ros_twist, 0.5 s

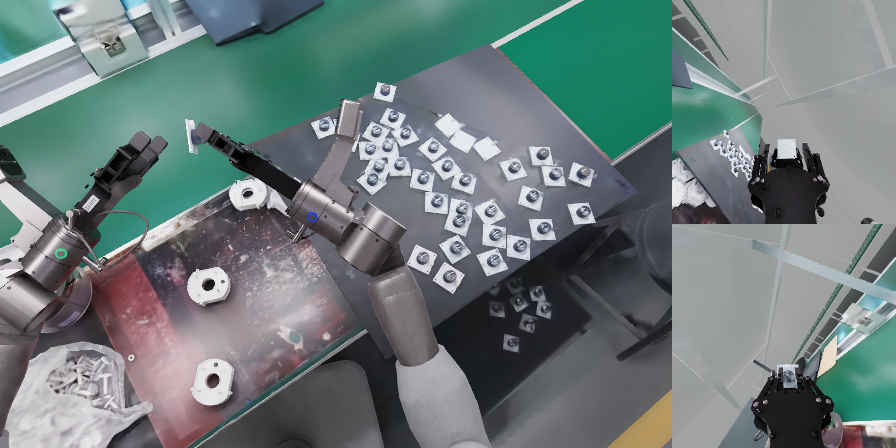R 475 -41 308, 62 71 31, 50 -5 -87, 19. L 477 36 305, 51 -79 33, -49 4 87, 59. Camera 126 -125 785, 37 -10 -93, -23 -97 1

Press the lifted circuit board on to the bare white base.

right_twist: {linear: {x: 0.000, y: 0.000, z: 0.000}, angular: {x: 0.00, y: 0.00, z: 0.00}}
right_gripper: {position: 0.000}
left_twist: {linear: {x: -0.001, y: -0.055, z: 0.003}, angular: {x: -0.01, y: 0.00, z: 0.01}}
left_gripper: {position: 0.058}
